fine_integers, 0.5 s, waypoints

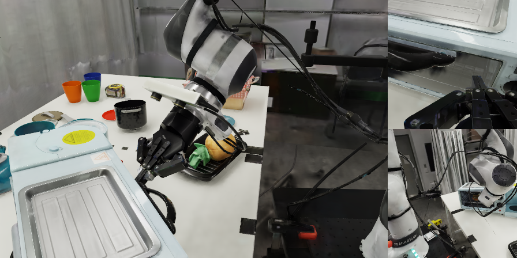R 501 -28 157, 53 66 -53, 78 -63 -1, 0. Camera 374 464 520, 4 -89 -45, -100 -5 0
50106,-2783,15653,-21992,-10420,-12093,0

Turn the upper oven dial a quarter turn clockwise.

49536,-6019,16097,-21285,-8866,-14935,4689
